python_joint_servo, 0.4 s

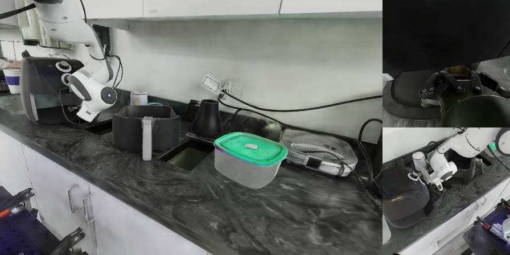R joints 5 37 20 -113 102 136 30, 572 407 39, 19 90 -38, 98 -21 0, 57. Camera 6 -535 336, 83 43 -35, 48 -87 8
arm.servo_j([0.092, 0.644, 0.343, -1.967, 1.773, 2.377, 0.516])
arm.gripper.move(0.057)

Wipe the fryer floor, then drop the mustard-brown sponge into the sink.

arm.servo_j([0.027, 0.525, 0.350, -2.175, 2.102, 2.393, 0.307])
arm.gripper.move(0.017)
